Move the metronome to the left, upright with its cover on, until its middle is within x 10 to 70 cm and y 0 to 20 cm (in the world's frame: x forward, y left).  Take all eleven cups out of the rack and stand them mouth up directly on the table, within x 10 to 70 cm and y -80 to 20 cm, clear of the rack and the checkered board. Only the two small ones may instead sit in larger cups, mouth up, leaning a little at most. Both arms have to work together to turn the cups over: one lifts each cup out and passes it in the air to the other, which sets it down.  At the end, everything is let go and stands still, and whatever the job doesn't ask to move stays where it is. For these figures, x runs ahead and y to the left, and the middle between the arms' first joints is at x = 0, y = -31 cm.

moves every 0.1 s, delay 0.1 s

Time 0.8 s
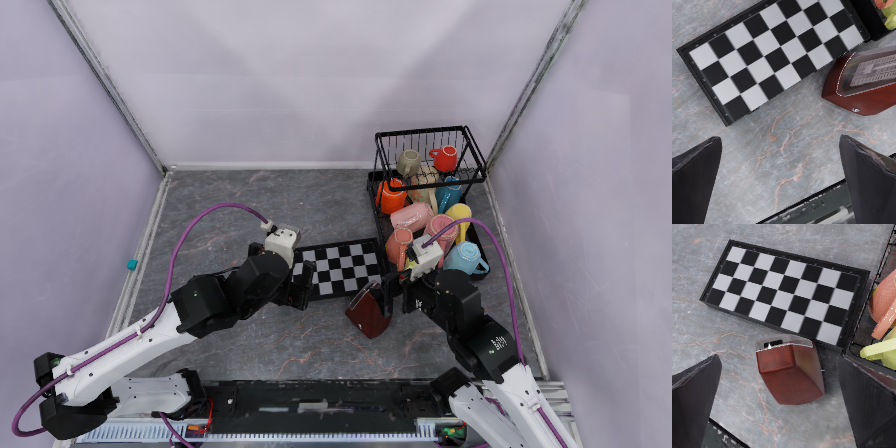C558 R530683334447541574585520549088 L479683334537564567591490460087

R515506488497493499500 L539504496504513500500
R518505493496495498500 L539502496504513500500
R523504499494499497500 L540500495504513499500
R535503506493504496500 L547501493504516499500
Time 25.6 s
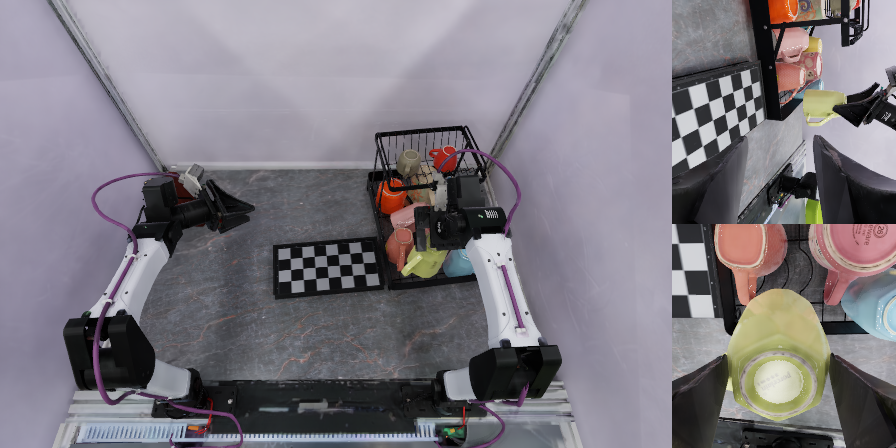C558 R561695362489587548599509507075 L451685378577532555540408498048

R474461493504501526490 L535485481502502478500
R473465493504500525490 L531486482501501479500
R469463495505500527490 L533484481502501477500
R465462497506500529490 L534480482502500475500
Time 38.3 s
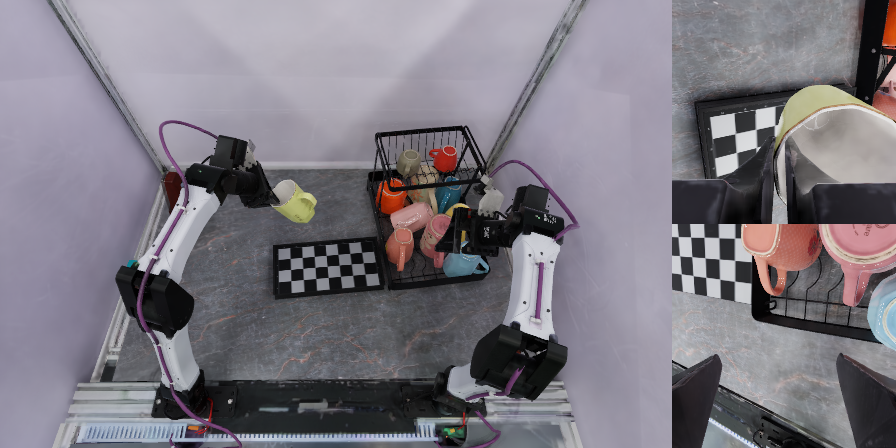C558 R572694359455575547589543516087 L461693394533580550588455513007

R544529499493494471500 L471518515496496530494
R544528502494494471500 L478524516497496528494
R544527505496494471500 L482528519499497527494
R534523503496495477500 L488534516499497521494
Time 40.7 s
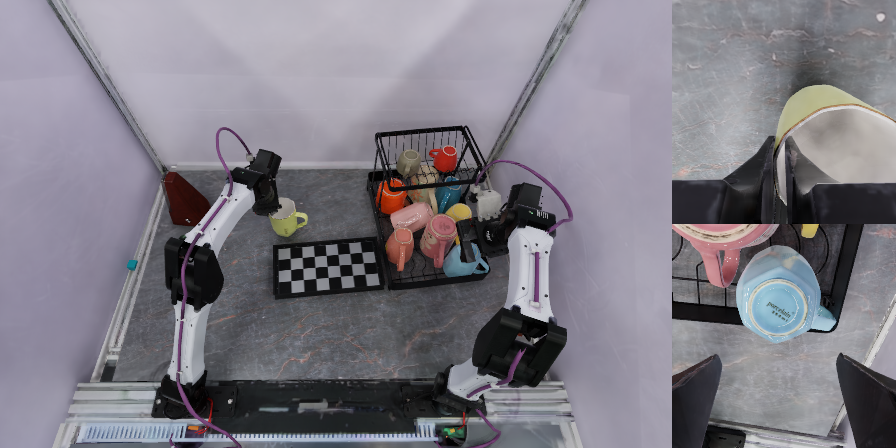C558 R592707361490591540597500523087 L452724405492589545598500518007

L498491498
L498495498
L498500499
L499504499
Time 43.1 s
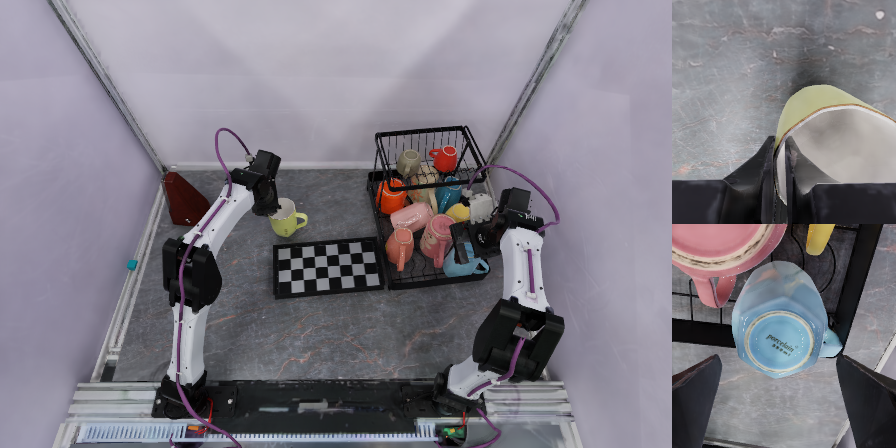C558 R591716365489591540597501526087 L452724404491589545598500518007

R499518512 L500503503
R500513510 L500503502501501500514
R500511508 L500503501500501500507
R500509506 L500503500500501500506
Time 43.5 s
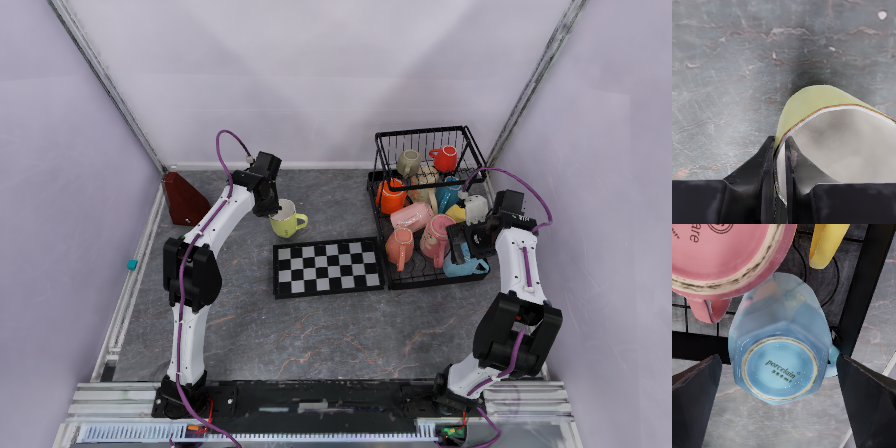C558 R591720367489591541596500527087 L452725405492588546598500518012

R500509505 L499504498
R500509505 L499504496
R500508504 L498504496
R500505503 L499502496
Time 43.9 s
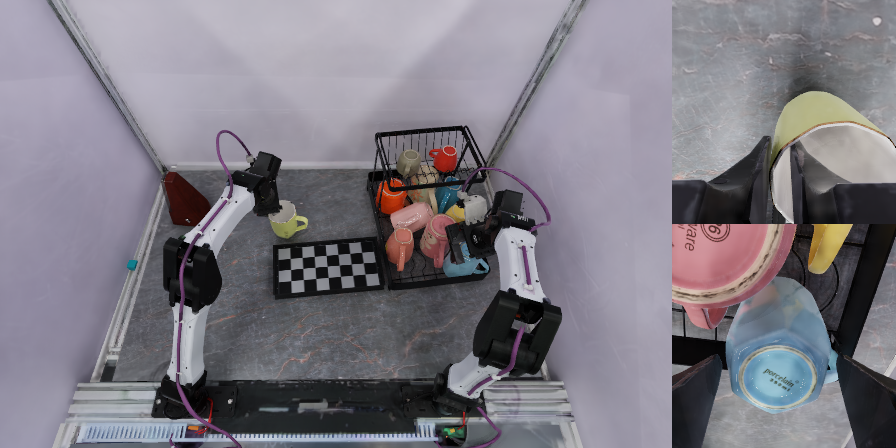C558 R591721367488591540596500527087 L452725406492588547598499518014

L499501497499500501512
L499500497499500501512
L498500498499500501510
L498500498
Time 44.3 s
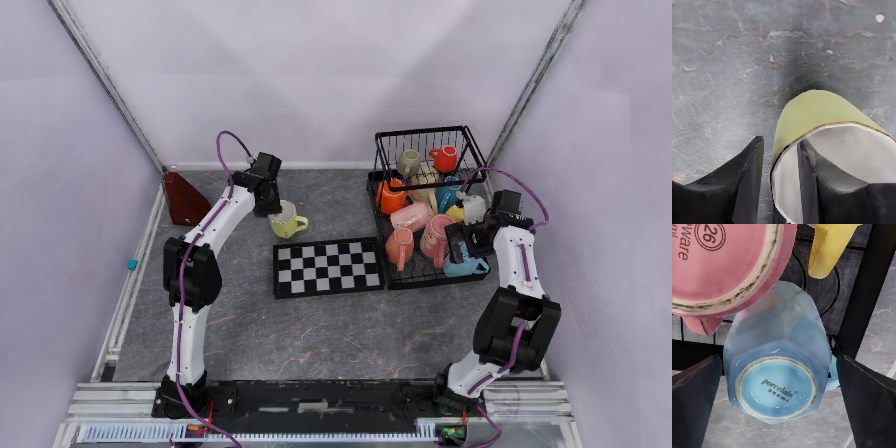C558 R591722368488591540596501527087 L452726405492588547598499518025

L499500498
L499500498
R500499499500500500486 L497490493497500501500
R500499499500500500486 L496479488494500502500
R500499499500500500471 L499464490496501498500
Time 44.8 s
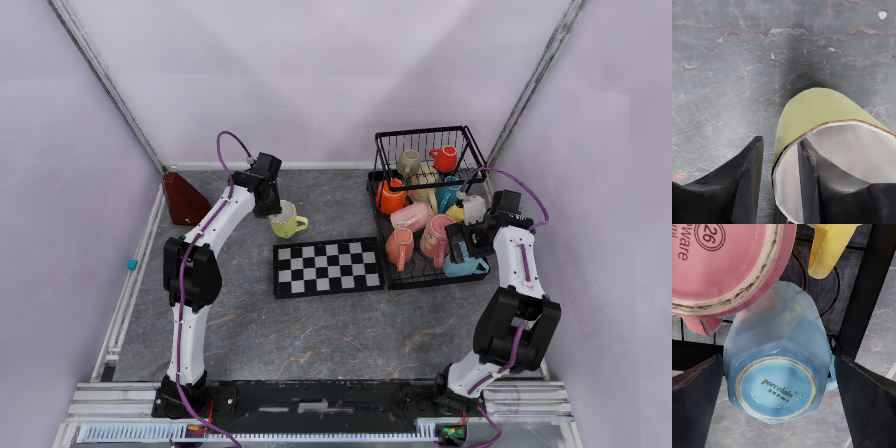C558 R590722368488591540596501527081 L452725404492589545598500518026

R501499499500500500478 L504453495500501494500
R500499499500500500478 L506457495499502492500
R500492497498500500478 L508459490500502487500
R499486494497500501490 L508455489502502481500
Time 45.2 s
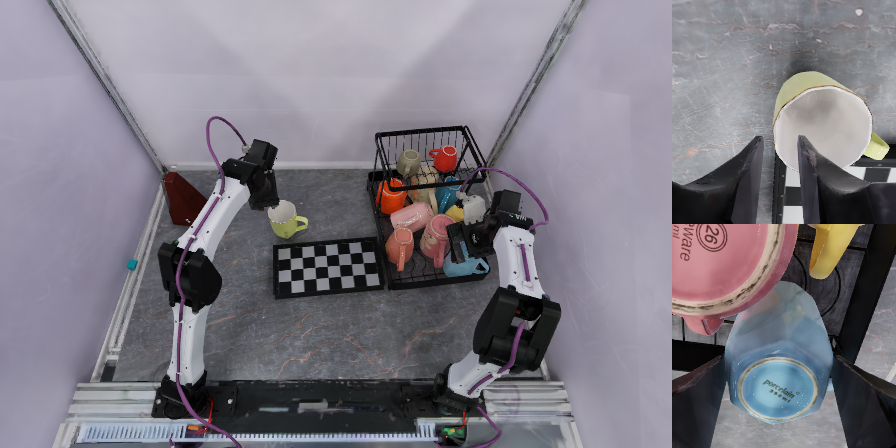C558 R590722368488591540596501527077 L453711404496588547599496516026

R498484493497500501490 L506469489501501482500
R498474492497500501490 L508468485502501478500
R498466492497500501490 L513465483503502474500
R497455490496500502490 L518468480503502469522
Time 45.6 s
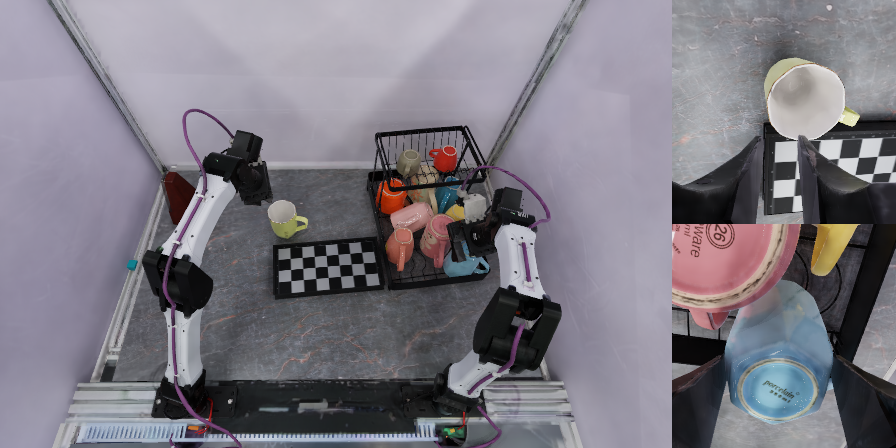C558 R590719368487591539596502527077 L452702400508588547597483516026

R495450489496500503490 L522466483506502466522
R491451481496500508490 L523470487506502467517
R488454473495501512490 L525473491507503469500
R486459469495502515490 L525475496507503471500
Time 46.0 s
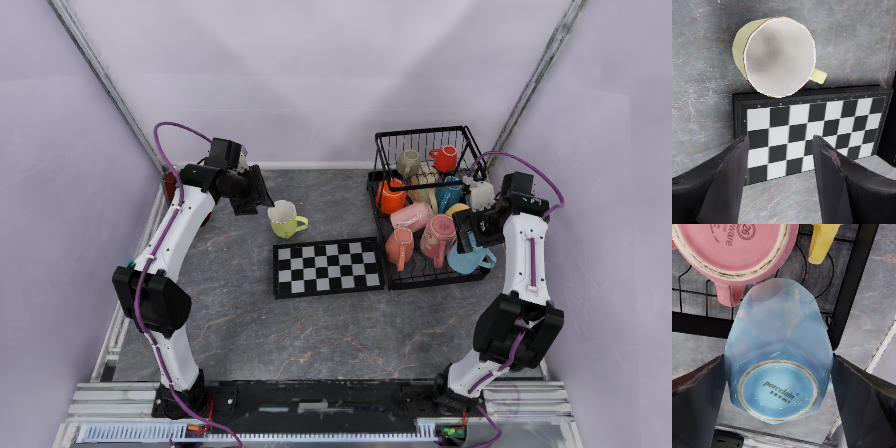C558 R589706366486592537596504528077 L454696391529583548590459516048

R480458470496503520490 L525478493506503470500
R473457473498505524490 L524477490506503469500
R473465479500504522490 L521477493506503474500
R464469485500505524490 L522474492508503472500
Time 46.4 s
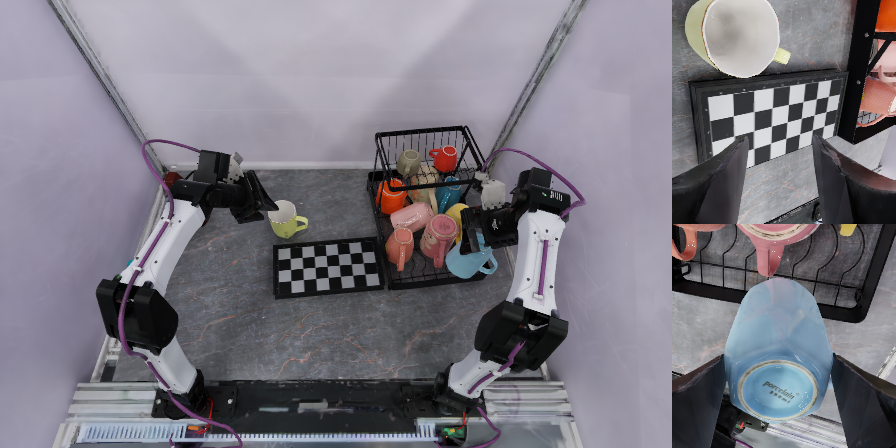C558 R586696359474590534595519524077 L458695386547574548579440515048

R457471489501505526490 L523473491508504470500
R449469495502506529490 L523478484507504467500
R443467498503506531490 L523475483507504465500
R453470498503505525490 L520473491508504472500
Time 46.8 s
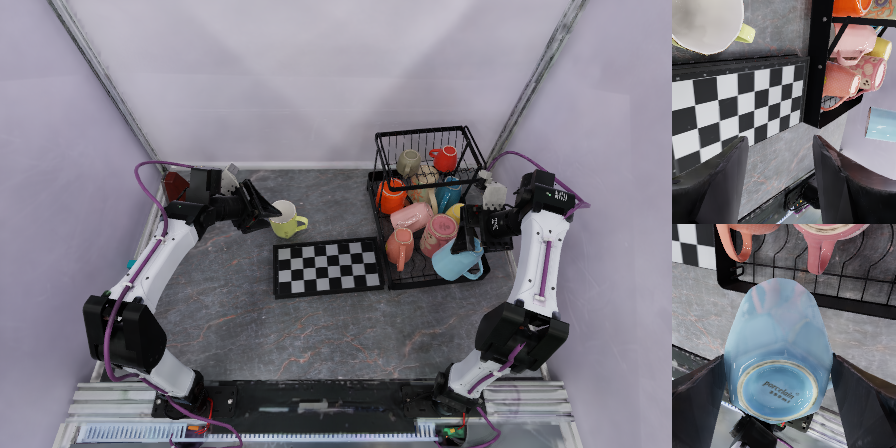C558 R577692357459585533591538516077 L462694380562561550563424514048

R449471499503504526490 L520470492509504472500
R448472502503504527490 L520470491509505472500
R456475502503504524490 L516476490507504476500
R452473505504503526490 L516476486507505474500
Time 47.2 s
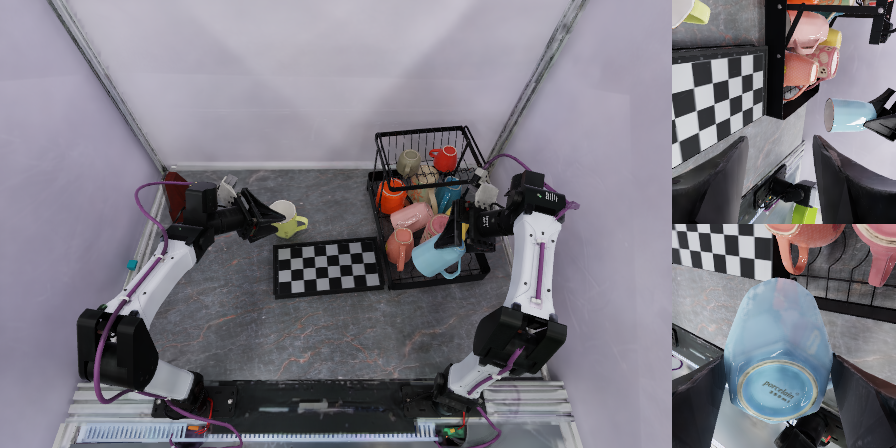C558 R565689357445576534583555511077 L467693375574544551545411512048

R450471507505504528490 L517472486509505473500
R456472506505503525490 L515476486508505476500
R452468507505503527490 L515472484509505475500
R451465509506503529490 L516467483510506473500
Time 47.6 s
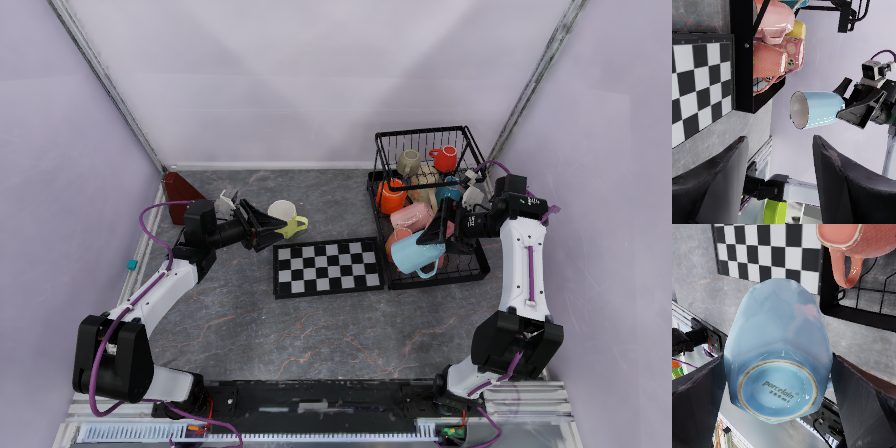C558 R554689359434567535573568505077 L469692371580528553526404511048

R457467508506502526490 L515470482510506477500
R454464508506501528490 L515477483508506481500
R452460510507502529490 L513482485506506484500
R459463508508501526490 L510489487505505488500
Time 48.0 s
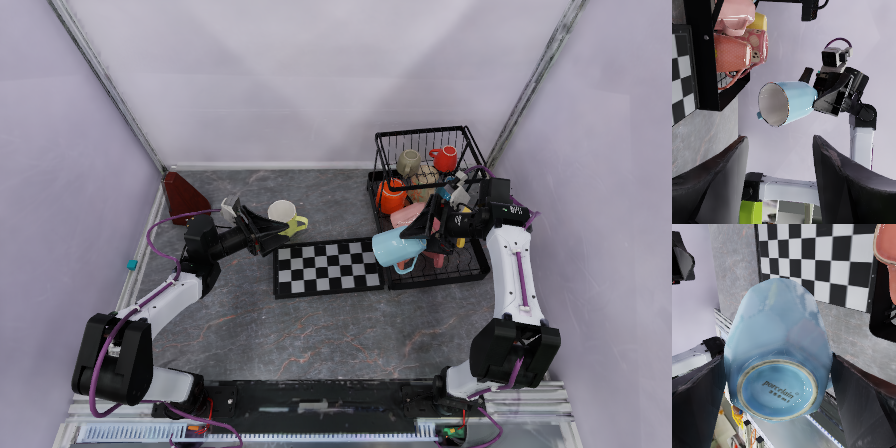C558 R543687362426555538560580500077 L473689368584511553508401508048

R455459506508500528490 L507492490503505492500
R455453507509500530490 L506493495503504495500
R461456506509499527490 L505494497503504496500
R457454502509498528490 L505497497502504497500
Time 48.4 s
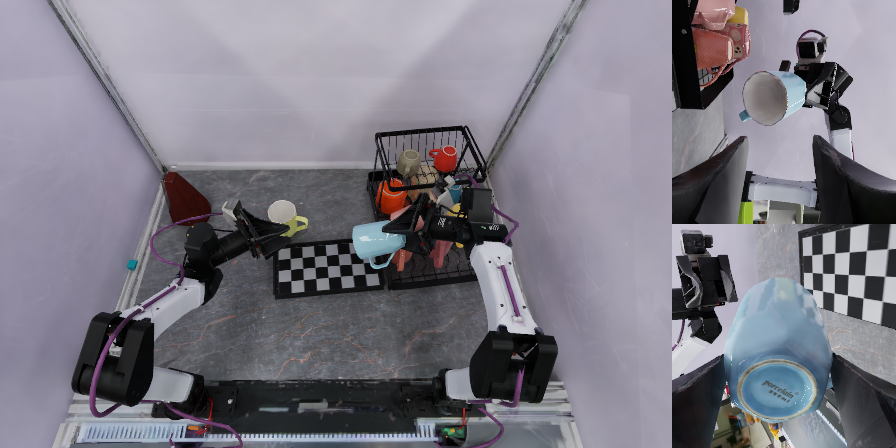C558 R531686364419540542543590495077 L474687366585504553502400505048

R457451502511498529490 L505499496501504498500
R465454500511499525490 L505501496501504498500
R466456498511498523490 L504502497500504499500
R472456500512499521490 L503503498
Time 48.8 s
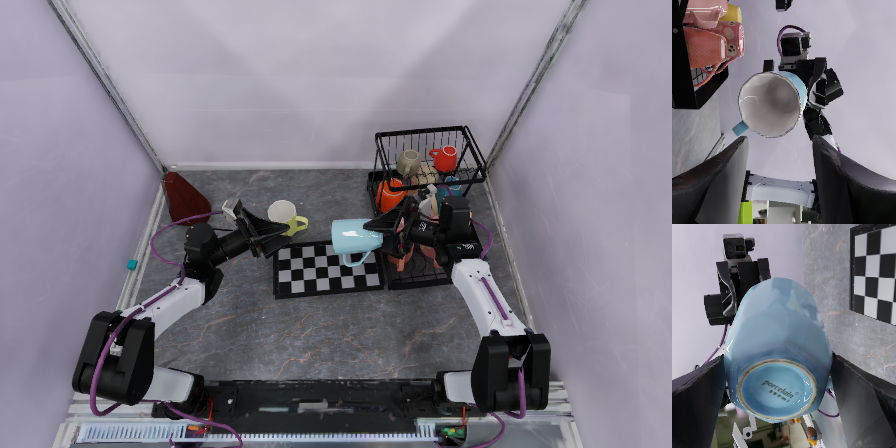C558 R518684364413524543522597491077 L474686365586502551500400504048

R475461499512500519490 L502501499
R480466499511501515490
R485471501509501511490
R490476503509501508490
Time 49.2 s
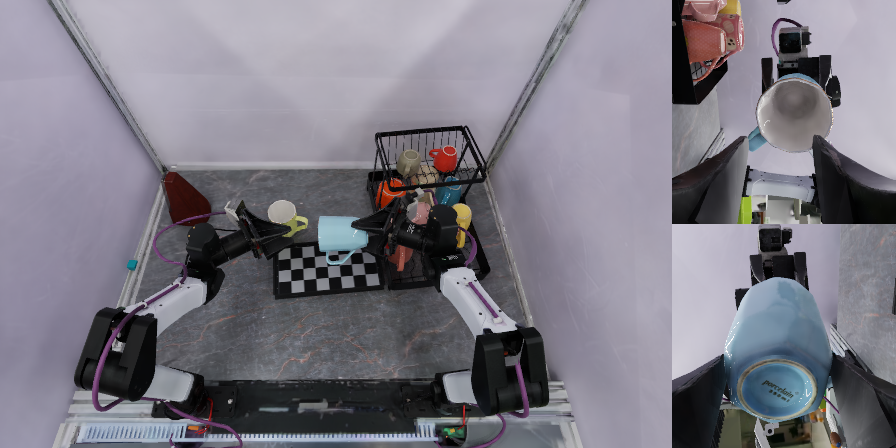C558 R511680363410511542508599492077 L475687365587502549500400504048

R493483504507501506490
R493488503506501505490
R493490502506501505490
R493489501506501504490
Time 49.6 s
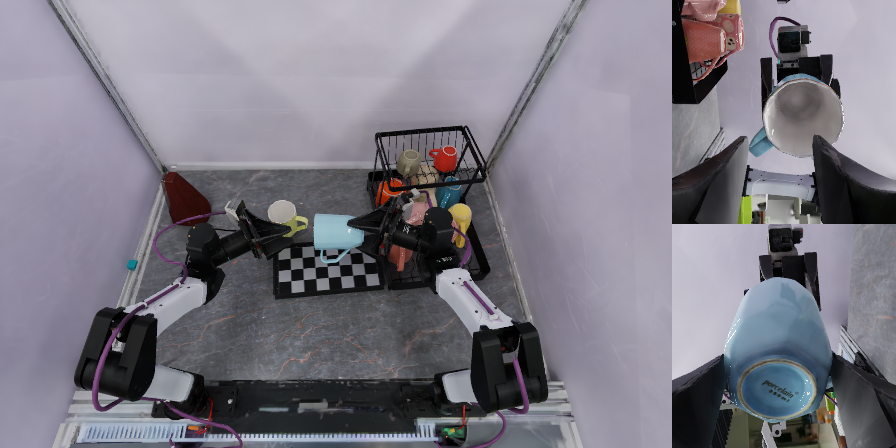C558 R508680363410508542504600491077 L475687365587502549500400504048

R494488501507500504490
R496486502508501503490
R498484503508501503490
R499484502508501503490
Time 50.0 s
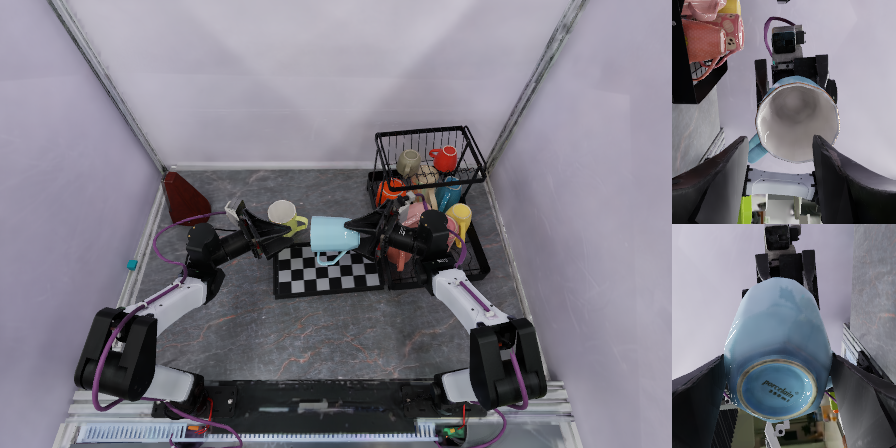C558 R506682363409507542503599489077 L475687365587502549500400504048

R499483502508501503490
R500483502509501503490
R500484502509501503490
R500485502508500502490
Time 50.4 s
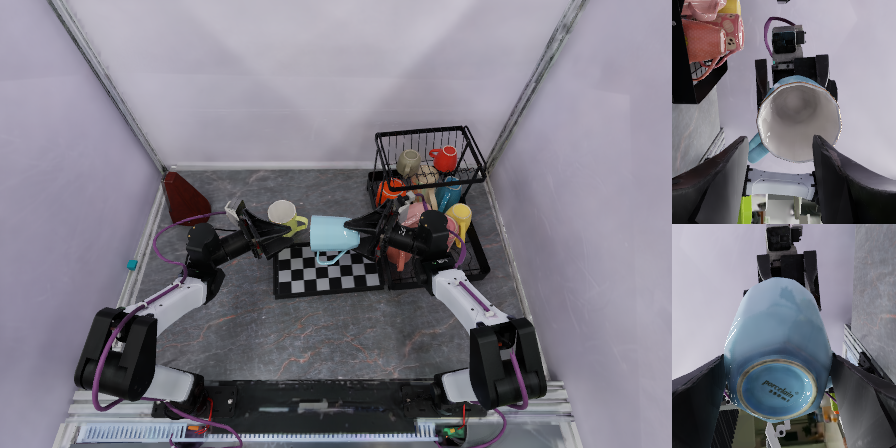C558 R506681363409506542502599490077 L475687365587502549500400504048

R500488501507500502490
R500491501505500501490
R500493501503500501490
R500496501
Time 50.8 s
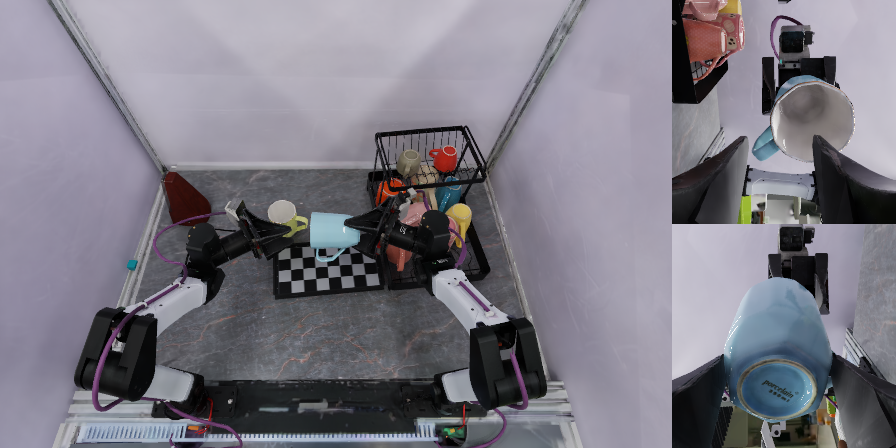C558 R506678363409502542501600496077 L475687365587502549500400505048

R500498501
hold
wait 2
L510500502
L520500504501500500500
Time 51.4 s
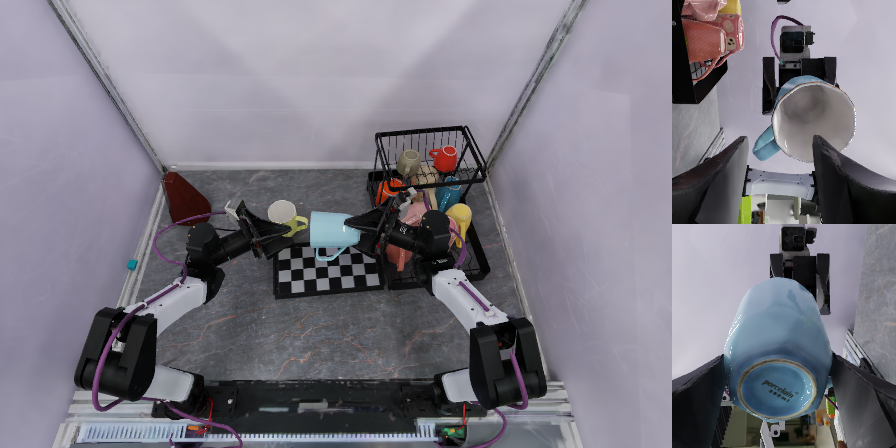C558 R506678363409502542500600496077 L475687365587502549500400504048

L529502505501501500500
L531506506
L520507507
L517504506
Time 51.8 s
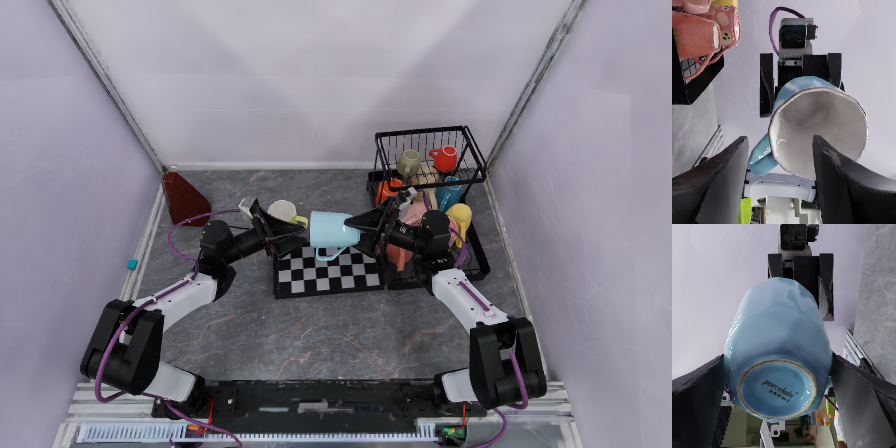C558 R506678363409502542500600497077 L484687365589502546500400505048

L515501506
L516500505
L512501504
L509502504502499499500
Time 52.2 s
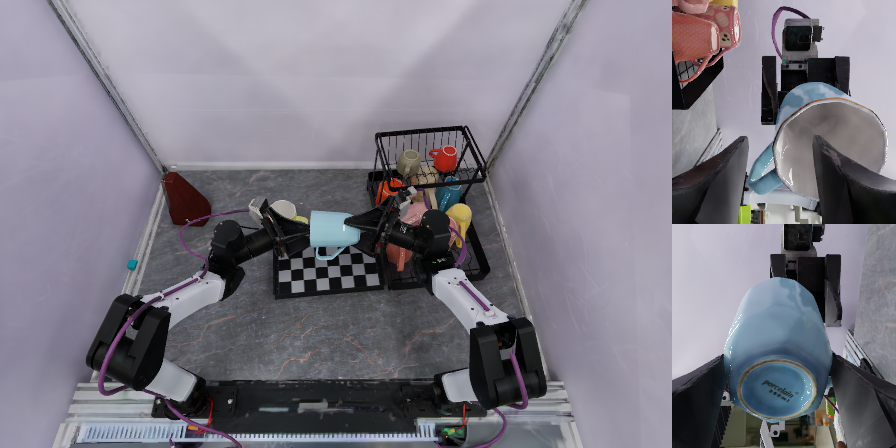C558 R506677364409501542500600497077 L489687365589502546500400505048

L507503504
L509503503
L510502501
L507499501
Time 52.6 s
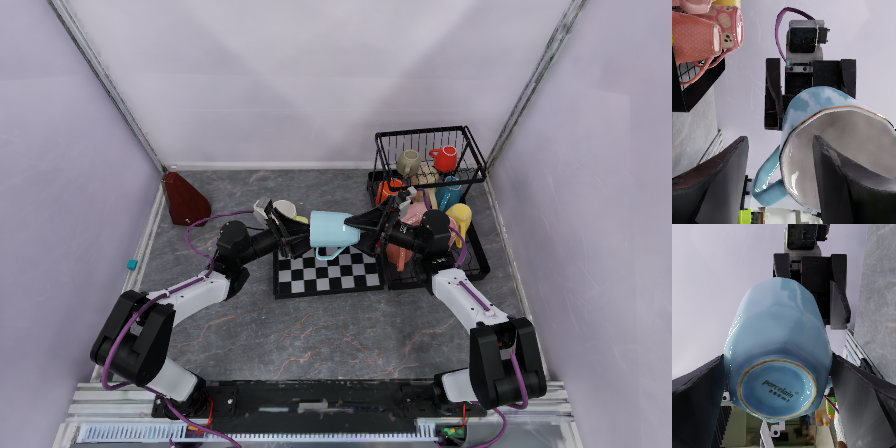C558 R506677364409502542500600497077 L492689365588503547501400505048

L506499501503500499500
L506500502
L505500502
L504500501
